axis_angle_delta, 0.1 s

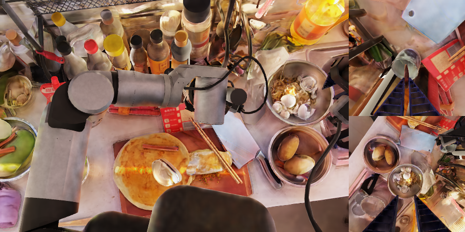R 424 -278 323, -5 19 -98, 50 85 14, 32. L 446 22 102, 30 8 -95, -93 26 -27, 10. Camera 137 27 1096, 21 4 -98, 18 -98 0

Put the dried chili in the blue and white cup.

right position: 0.0 0.0 0.0; gripper: 3.2
left position: 0.3 -0.1 0.1; rotation: 0.37 0.87 0.32 1.1; gripper: 0.7
